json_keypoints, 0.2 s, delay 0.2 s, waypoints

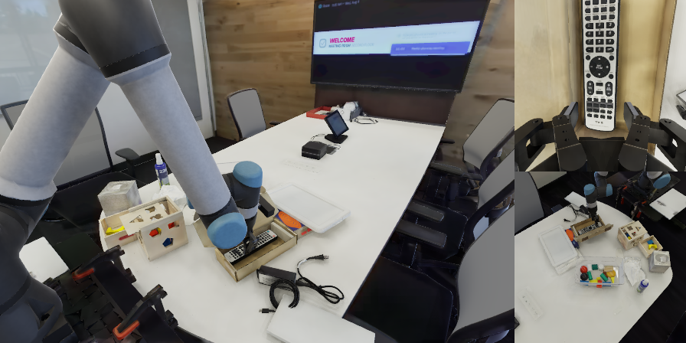R 508 -74 70, 5 22 -97, -24 -95 -22, 54. Camera 67 -512 636, 69 56 -45, 62 -78 -3
{"arm": {"points": [501.8, -99.8, 186.5, 516.6, -38.8, 77.7, 499.2, -108.7, 61.3]}}

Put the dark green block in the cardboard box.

{"arm": {"points": [659.7, -3.1, 309.0, 676.1, 43.7, 193.7, 647.9, -24.1, 185.8]}}
